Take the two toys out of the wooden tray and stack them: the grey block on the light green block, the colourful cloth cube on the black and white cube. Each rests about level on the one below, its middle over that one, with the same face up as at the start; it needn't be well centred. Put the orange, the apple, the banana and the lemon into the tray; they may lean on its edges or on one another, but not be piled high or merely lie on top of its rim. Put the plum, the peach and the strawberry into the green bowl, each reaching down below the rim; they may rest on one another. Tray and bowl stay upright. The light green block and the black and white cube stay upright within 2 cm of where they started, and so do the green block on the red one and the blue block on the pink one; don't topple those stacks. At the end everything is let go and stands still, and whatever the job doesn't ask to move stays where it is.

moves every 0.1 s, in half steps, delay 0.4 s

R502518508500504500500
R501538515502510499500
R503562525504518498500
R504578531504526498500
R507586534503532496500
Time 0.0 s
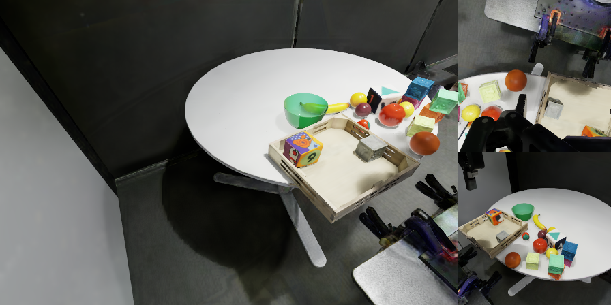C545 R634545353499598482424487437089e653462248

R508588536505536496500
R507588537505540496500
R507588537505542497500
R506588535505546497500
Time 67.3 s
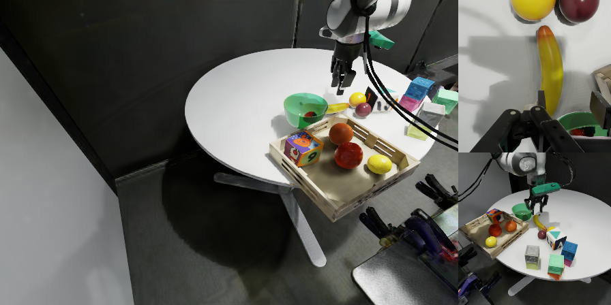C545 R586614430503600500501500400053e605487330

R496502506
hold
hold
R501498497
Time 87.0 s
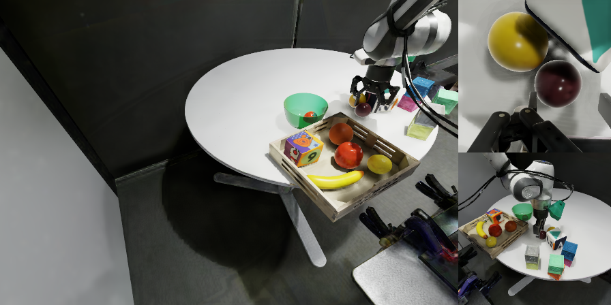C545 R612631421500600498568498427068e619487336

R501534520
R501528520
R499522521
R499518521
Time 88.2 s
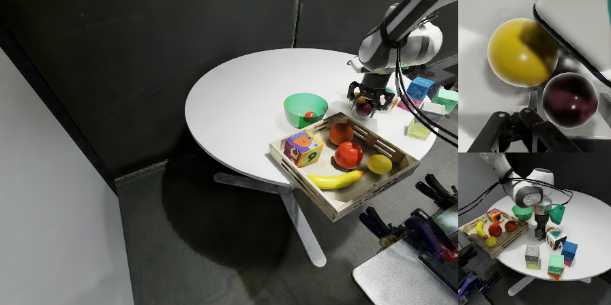C545 R612637424501600500568499427067e619491339

R500496496500500500460
R500496496500500500460
R500496496
R500496496
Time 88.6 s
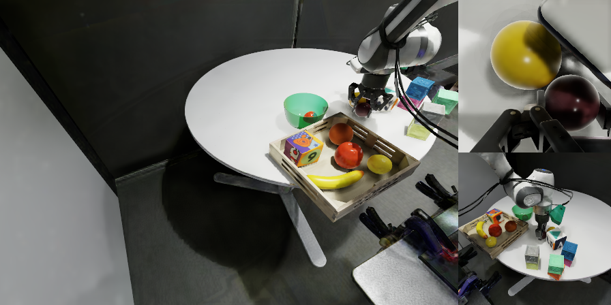C545 R612638424501600500569500427053e619492339

R500496496
R500496496
R500496496
R503496496
R503496496
R503496496
R500472496
R498450496
R489408496499506498490
R481376493497510499490
R461364488495526498490
R447364481496538495490
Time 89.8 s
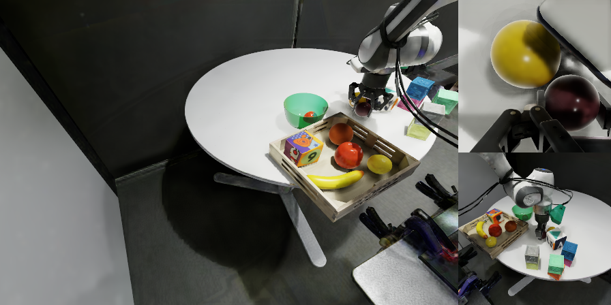C545 R612636424500600501569500427053e619491338

R434394478496544495490
R427424477497546493490
R423458479495548494490
R423478483494548492490
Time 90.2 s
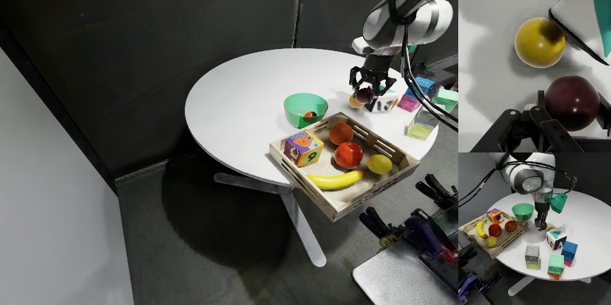C545 R608620426498600501564503423053e620483332

R421494489496550491490
R420500494497552493490
R416508500497554493490
R414514506497554493490
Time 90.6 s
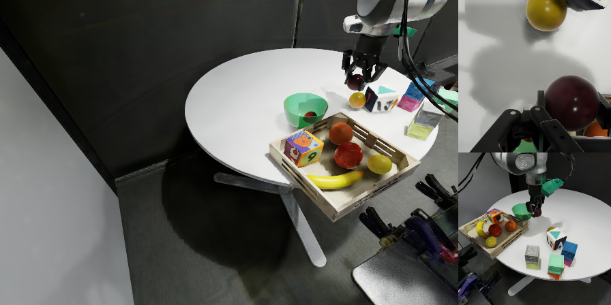C545 R595608423497600501546503411053e616477325

R414524510497554493490
R411532514497552493490
R411542514497552495490
R409546515497550495490
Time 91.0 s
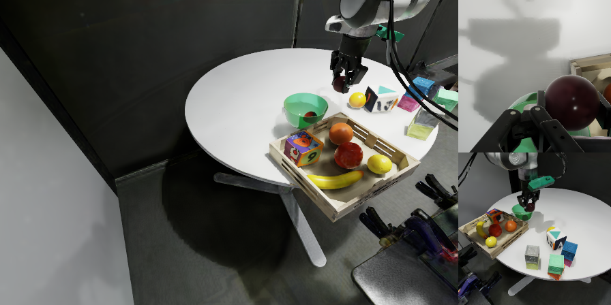C545 R580606419498600501521501402053e610478323

R412554515497546495490
R415558516497544495490
R441548520499532494490
R452554521499526494490
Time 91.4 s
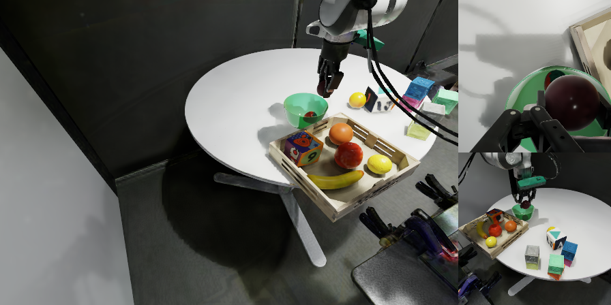C545 R568609418498600501500501400053e605480323

R461554521499522494490
R466554521499522494490
R472554520499516494490
R476552520502512495490
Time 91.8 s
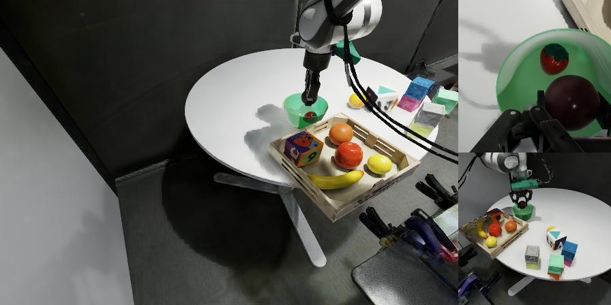C545 R556615417498600500482500402053e599486325

R483546519502508495490
R485540520502506495490
R485534520503506496490
R485532520503506496490
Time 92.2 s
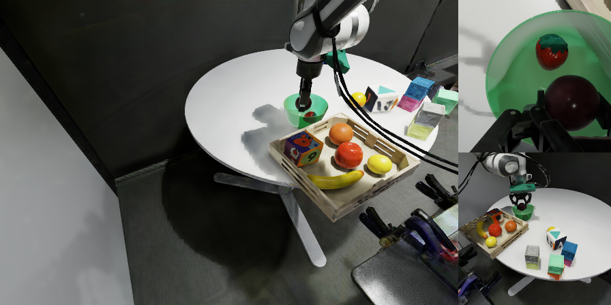C545 R553621417498600499475499403053e595491327

R487532519503506496490
R488534517503504496490
R488532517503504496490
R488526517503504496490
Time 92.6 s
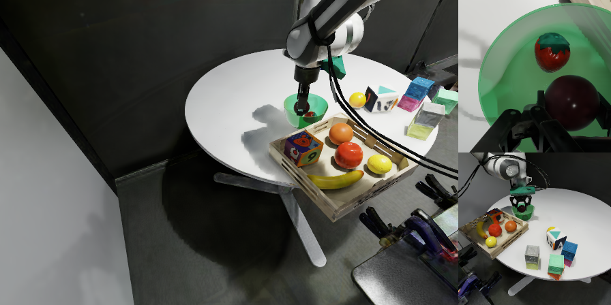C545 R552625418499600498474498404053e594493328

R486522518
R486518518
R485516516
R487516515
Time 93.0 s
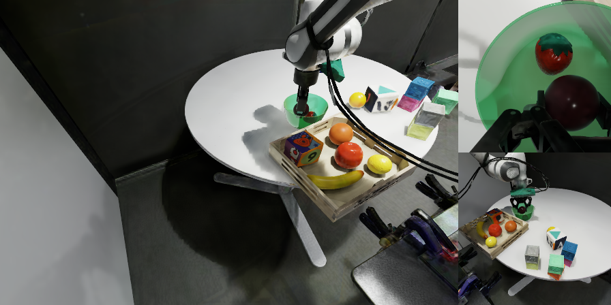C545 R552627418500600498473498404053e593495329

R487516515
R491514513504504498514
R494510512501504497514
R500504509501502497514
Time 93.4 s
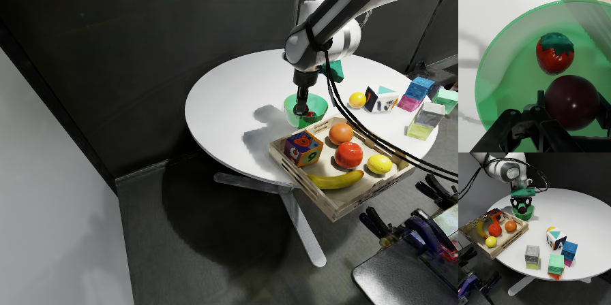C545 R552628418500600499473499404053e593496329

R503500505502500499508
R504496500
R505496496
R503496496
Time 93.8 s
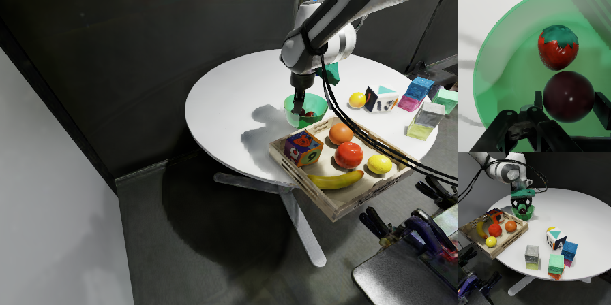C545 R550630419500600500471500404062e591498330

R502496495
R502496495
R502496495
R502496495
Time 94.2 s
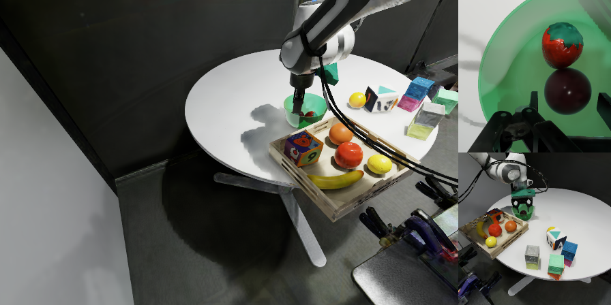C545 R550630420501600500471501404066e591498330

R502496495
R502496495
R502496495
R502496495
R502474495
R503452496
R519418502
R536394505
R562400508
R580414510496498495500
R593444513496498495500
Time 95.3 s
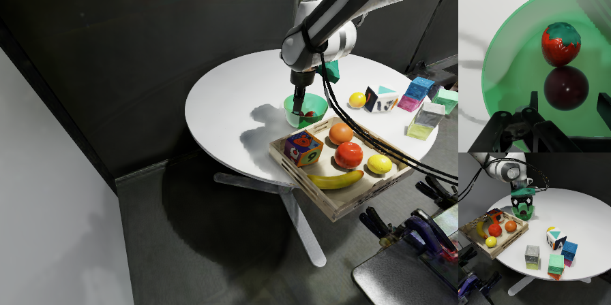C545 R550627421500600501471501404066e592496329

R601468516496496495500
R604488519496496495500
R603498521496496495500
R602504522496496495506
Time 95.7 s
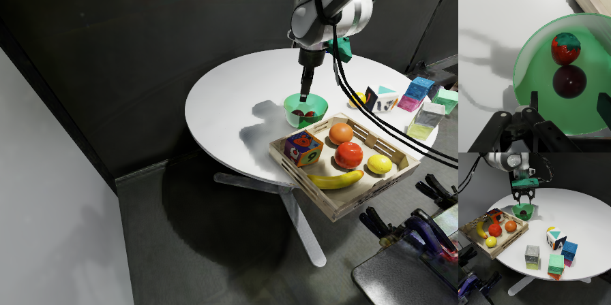C545 R558611424498600502470501405066e597488326

R598506524497496495506
R596510525498496496508
R594512526
R593514527
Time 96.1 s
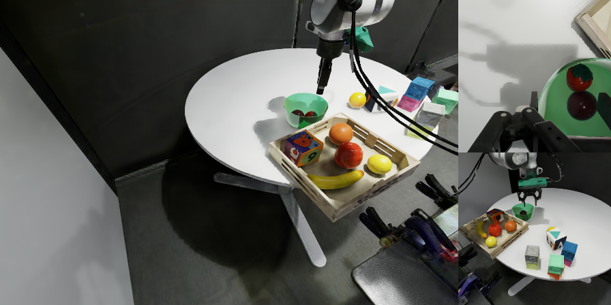C545 R571610427499600501470500405067e602485327

R592516531
R592518534
R590520535
R563518530
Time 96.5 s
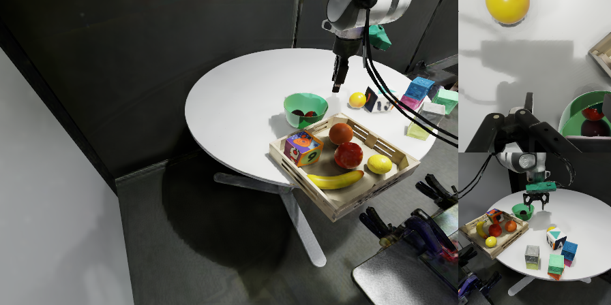C545 R585611430499600500470499405076e607485330

R556522529
R547522529
R543524530
R538522528
